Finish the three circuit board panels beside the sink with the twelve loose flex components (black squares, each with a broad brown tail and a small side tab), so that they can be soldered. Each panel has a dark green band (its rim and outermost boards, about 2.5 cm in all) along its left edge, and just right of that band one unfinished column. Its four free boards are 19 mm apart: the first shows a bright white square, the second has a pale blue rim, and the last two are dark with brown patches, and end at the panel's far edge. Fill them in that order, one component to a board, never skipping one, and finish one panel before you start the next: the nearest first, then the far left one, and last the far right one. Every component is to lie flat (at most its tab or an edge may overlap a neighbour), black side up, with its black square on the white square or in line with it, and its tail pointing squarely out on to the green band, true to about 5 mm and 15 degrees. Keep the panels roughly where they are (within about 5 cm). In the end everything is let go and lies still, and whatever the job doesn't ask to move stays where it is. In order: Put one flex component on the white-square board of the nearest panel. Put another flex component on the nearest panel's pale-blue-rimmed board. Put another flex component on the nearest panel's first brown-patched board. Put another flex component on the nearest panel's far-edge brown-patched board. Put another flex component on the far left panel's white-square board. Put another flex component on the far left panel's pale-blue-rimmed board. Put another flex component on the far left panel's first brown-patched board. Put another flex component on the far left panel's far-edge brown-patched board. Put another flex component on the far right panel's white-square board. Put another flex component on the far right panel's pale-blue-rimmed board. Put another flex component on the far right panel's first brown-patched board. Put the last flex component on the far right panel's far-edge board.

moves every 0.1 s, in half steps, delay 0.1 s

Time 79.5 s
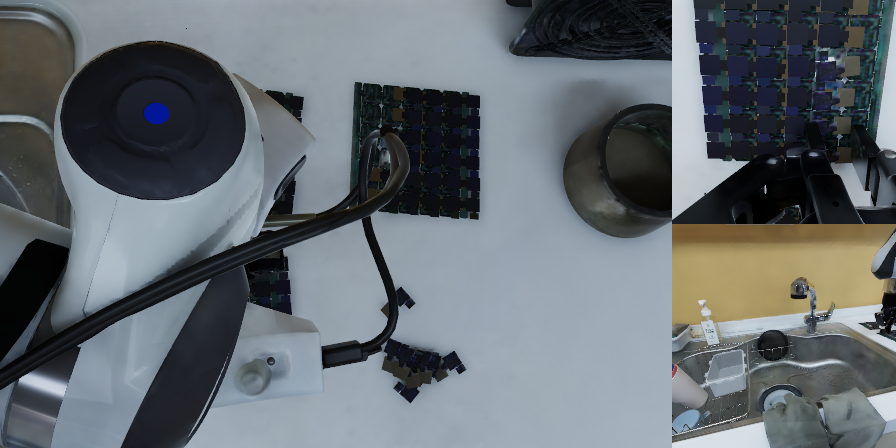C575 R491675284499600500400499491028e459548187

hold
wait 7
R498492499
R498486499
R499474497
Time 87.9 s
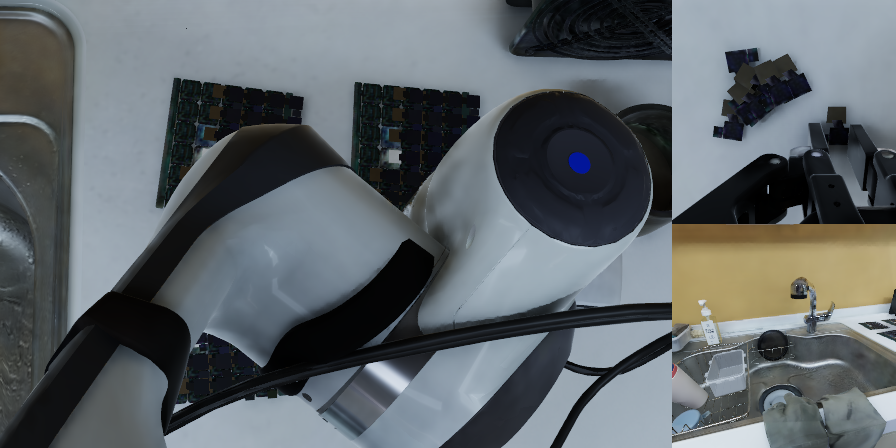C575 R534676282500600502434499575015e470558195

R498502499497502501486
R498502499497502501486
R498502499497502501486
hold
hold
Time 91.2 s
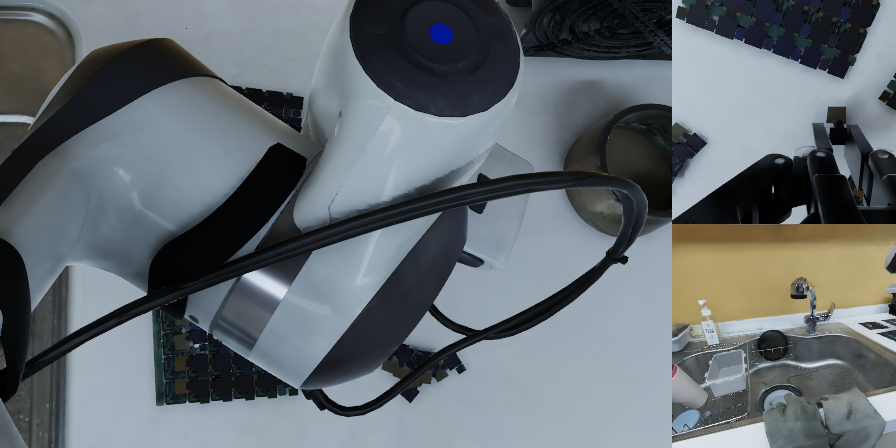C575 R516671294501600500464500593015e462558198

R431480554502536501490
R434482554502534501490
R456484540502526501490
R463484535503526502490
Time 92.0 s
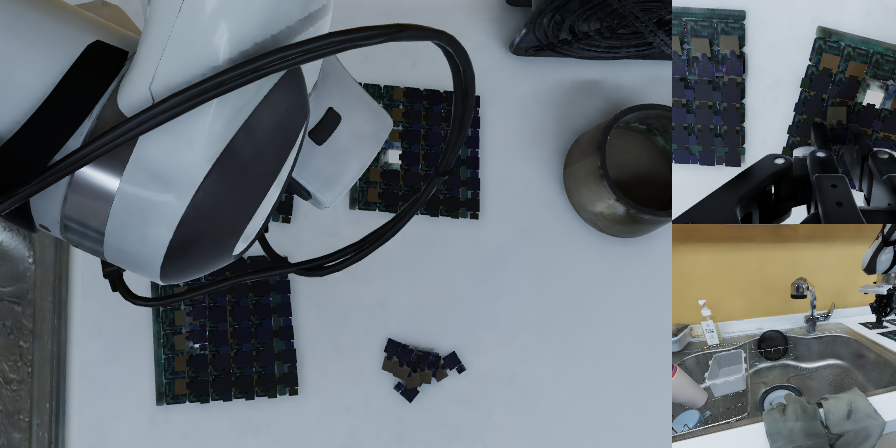C575 R500671305503600499491501600015e455561202

R482484519504520505490
R486488517504522505490
R487490515504524505490
R487490515504524505490
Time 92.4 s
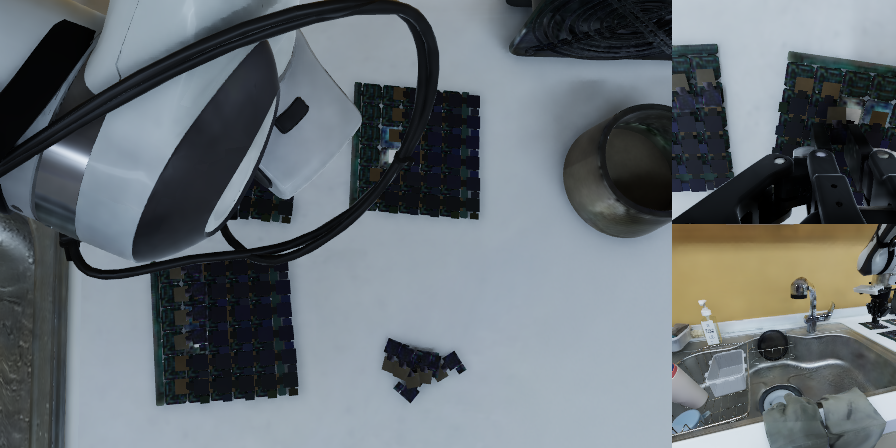C575 R498672307503600499500501600015e454563203

R487490515504522505490
R492490512504514505490
R494492508504510505490
R498488506504506505490
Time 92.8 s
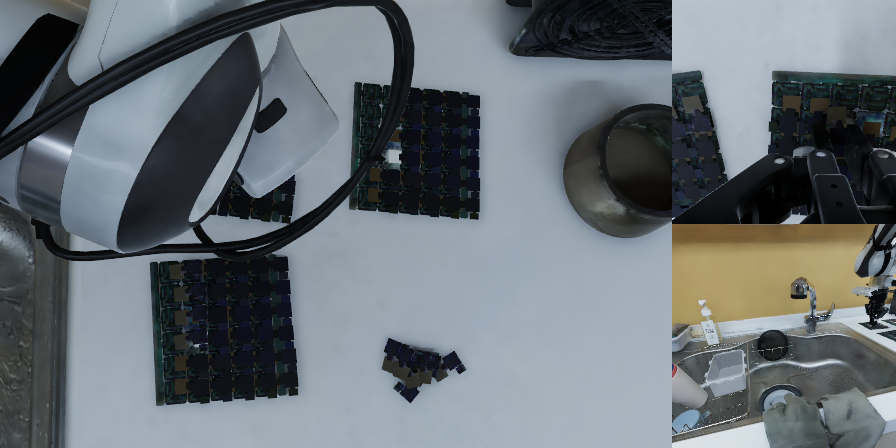C575 R496673308503600499508501600015e453564204

R500484507504504505490
R500482507505504506490
R500480507505504506490
R498480506505502506490
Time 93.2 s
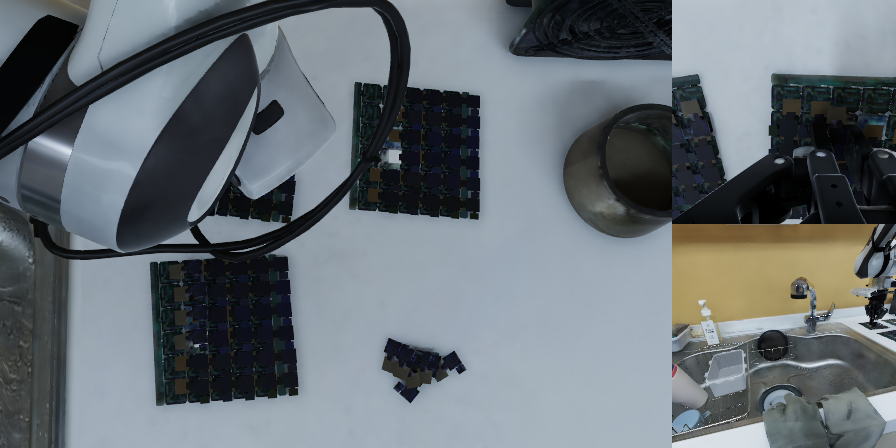C575 R496674308503600499508501600015e453564204

R498480506505502506490
R499482504504502505490
R499484502
R497488498
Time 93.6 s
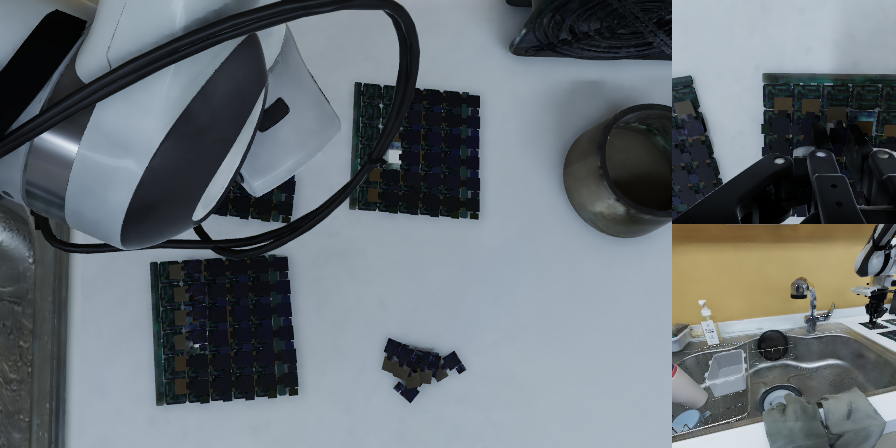C575 R496672309502600501511499599015e453564204

R496492495
R497496493
R499498494
R499500494
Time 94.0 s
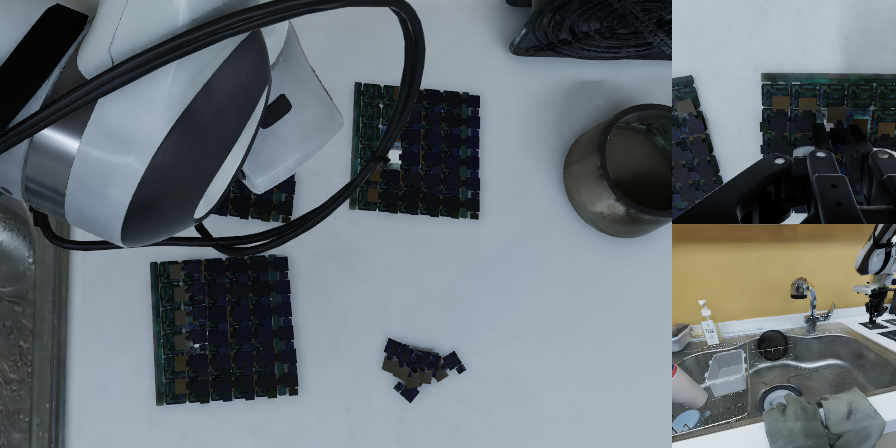C575 R496671309501600501510499599015e453564204

R501502496
R501502496
R499502497
hold
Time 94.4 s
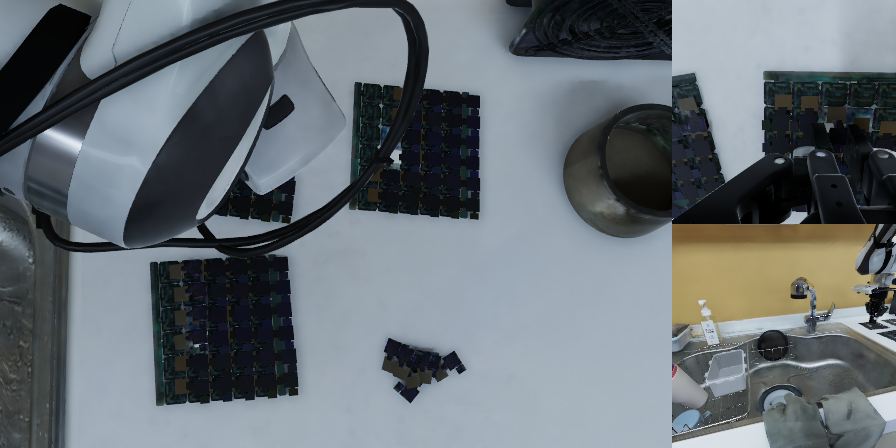C575 R496671309501600501510499600015e453564204

hold
hold
hold
hold
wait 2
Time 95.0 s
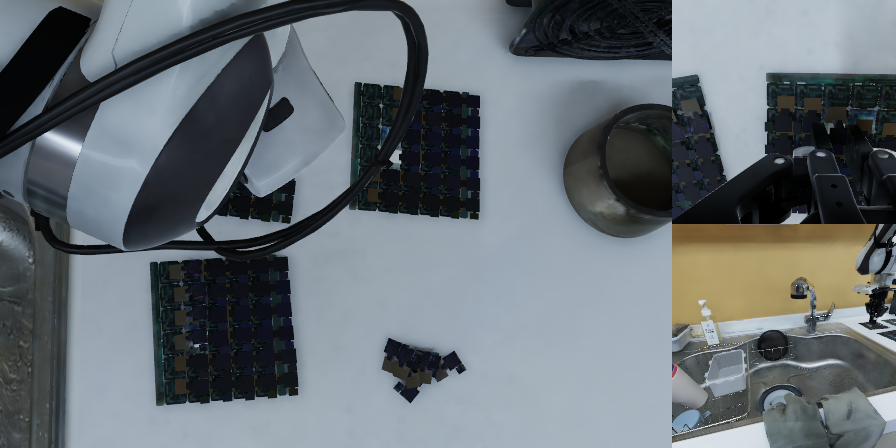C575 R496671308501600501510499600015e453563204

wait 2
R501506503
R501512503
R502514504
R504514505
R504514508
R504514508
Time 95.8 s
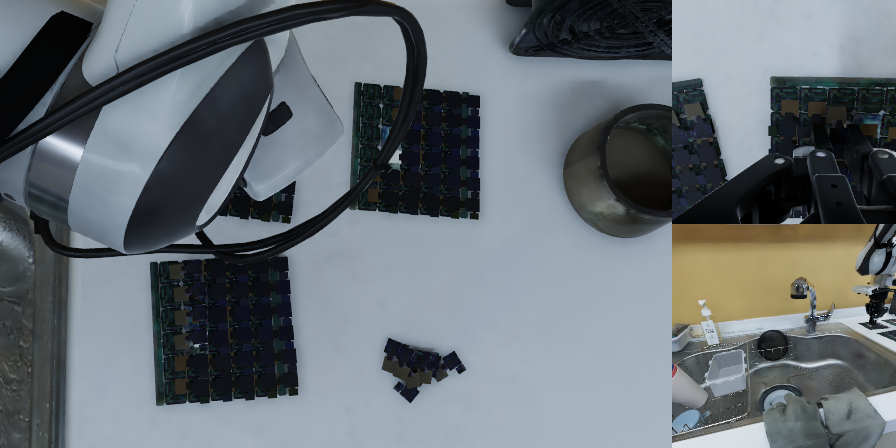C575 R495672308500600500510500600015e453563204

R504516508
R505514511
R506514512
R506512512
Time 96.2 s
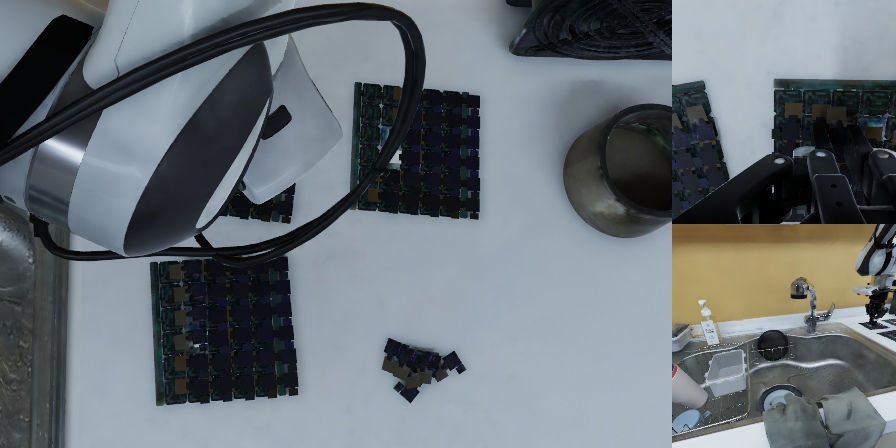C575 R495673307500600500510500600015e453564204

R506512512
R506512512
R508512513
R506512512
R506510509
R504506508
R503500507
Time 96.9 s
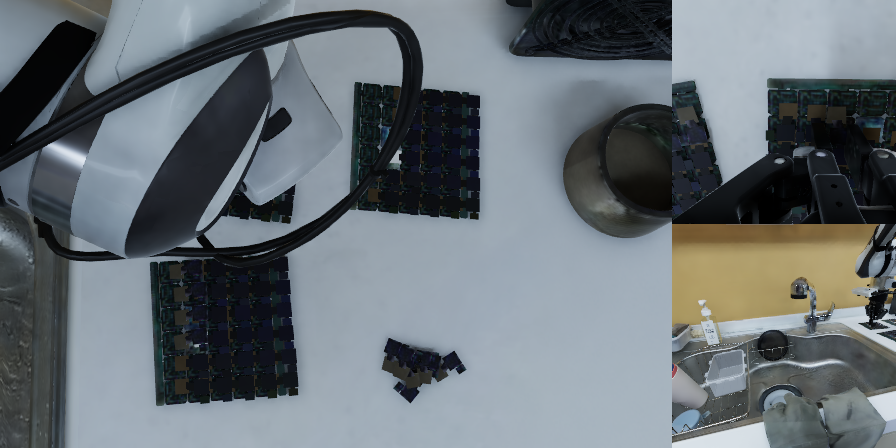C575 R496675308501600501510499600015e453564204

R501496506
R501496506
R501496503
hold
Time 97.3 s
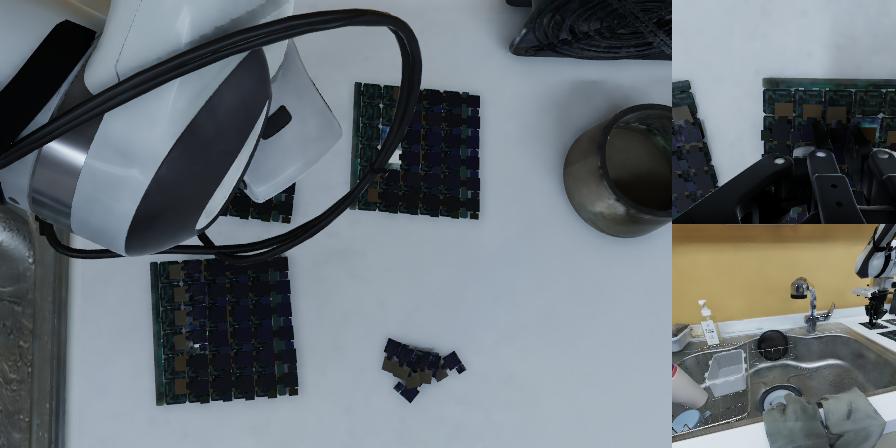C575 R496674309501600501510499600015e453565204

hold
hold
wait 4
R501500498500500500526
R499500497500500500526
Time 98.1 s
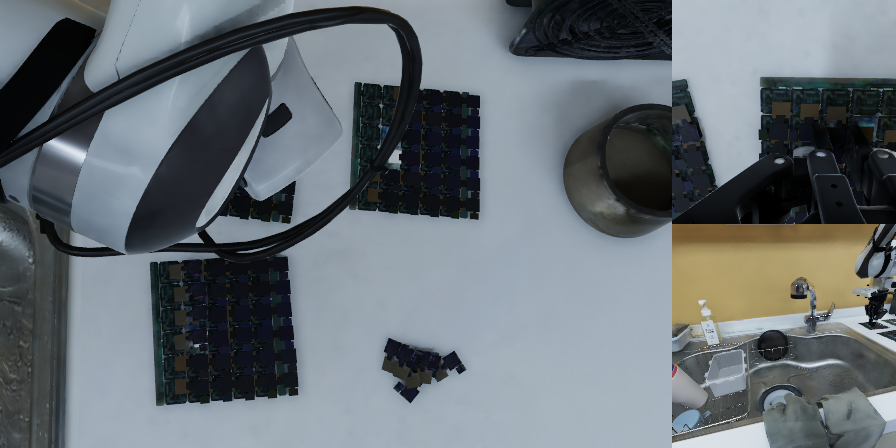C575 R496674309501600501510499600015e453565205

R499500497500500500526
R498500499500500500517
R498500499500500500508
hold
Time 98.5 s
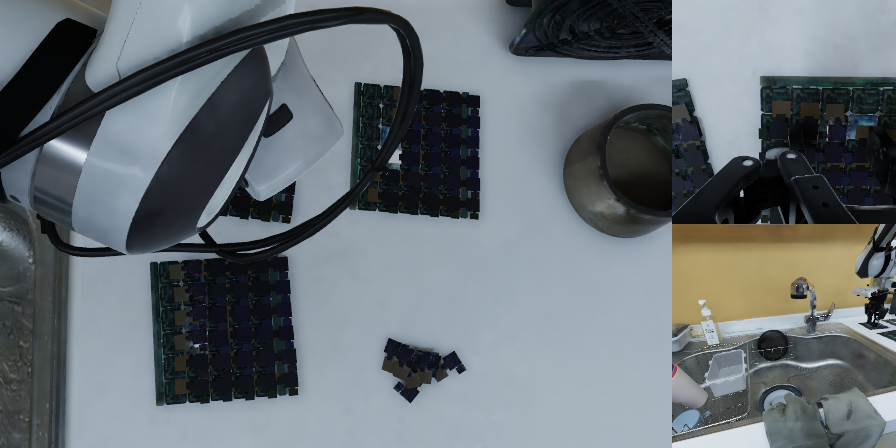C575 R496674309501600501510499600041e453565205

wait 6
R498492499
R499486497
R499476497
R499464497
R500460493499484502500
R502458489497468501500
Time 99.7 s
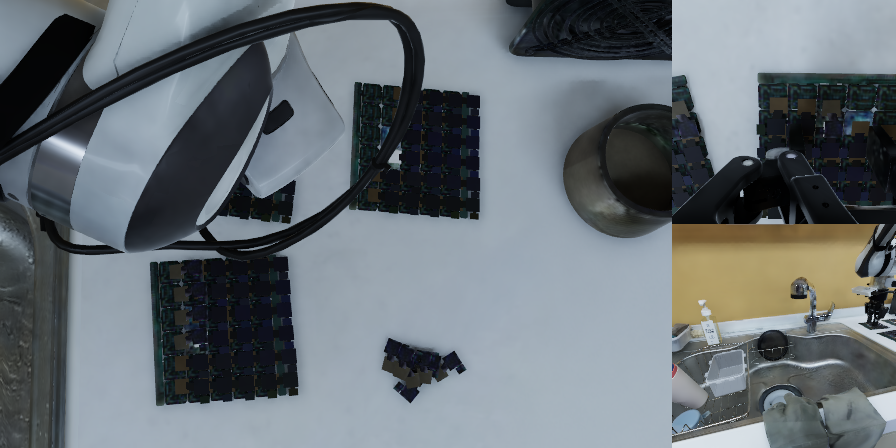C575 R496672310501600502508498600041e453564204

R508466481497456501500
R517476475497450501500
R525484467496446499500
R528490459497444498500
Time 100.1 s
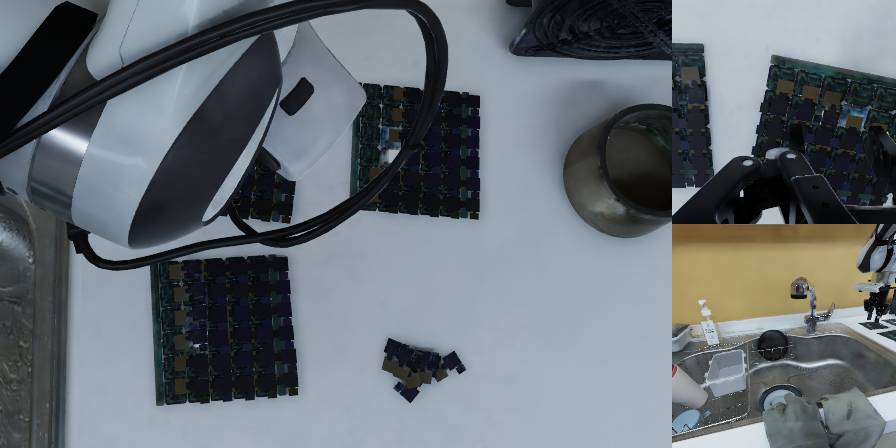C575 R498669309500600502485498599041e454562203

R526492455497444498500
R525490454498444499500
R522488457500444500500
R523488460501444498500
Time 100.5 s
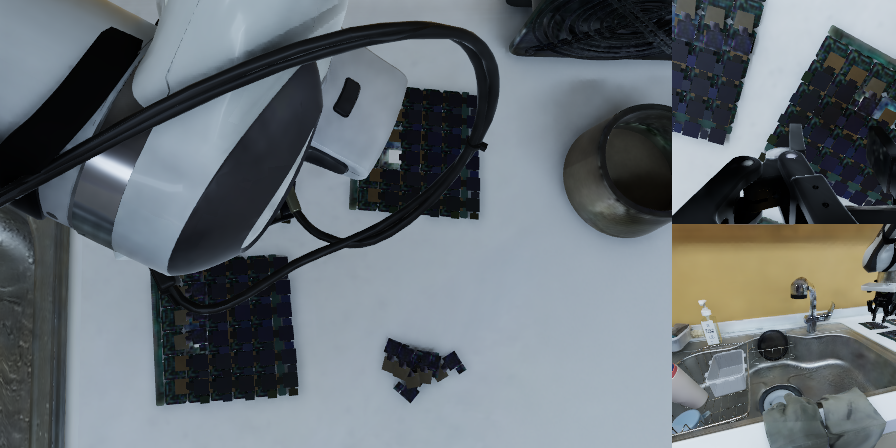C575 R501669304499600500458499591041e457561201

R524488461502444497500
R525490464502444497500
R525490464502444497500
R525490464503444495500
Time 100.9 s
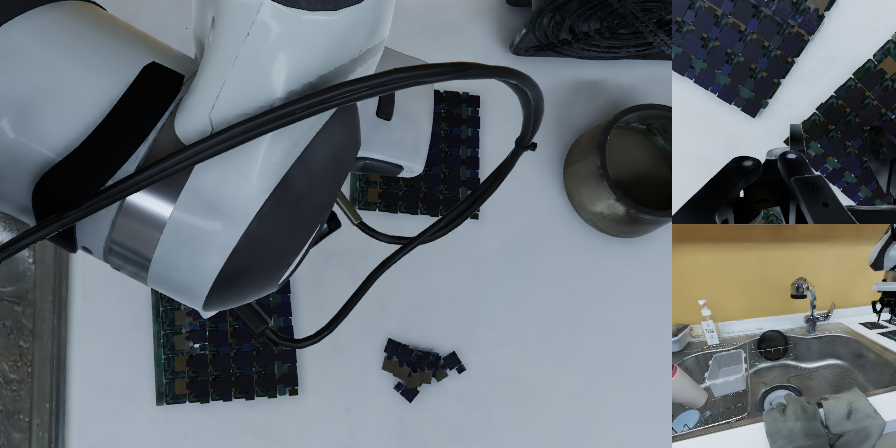C575 R505669299498600499435499576041e459558199

R527490465503442495500
R525490464505442496500
R525490464505442496500
R527490465503444495500
